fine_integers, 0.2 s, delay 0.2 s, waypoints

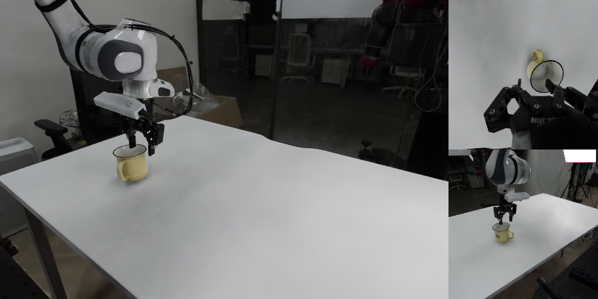R 541 166 95, -1 14 -99, -15 98 14, 68. Camera 80 -457 432, 74 53 -42, 58 -82 0
54118,16638,9463,2443,-31212,-2139,6782

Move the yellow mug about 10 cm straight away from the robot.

52458,15164,15035,2185,-31217,-1947,8837
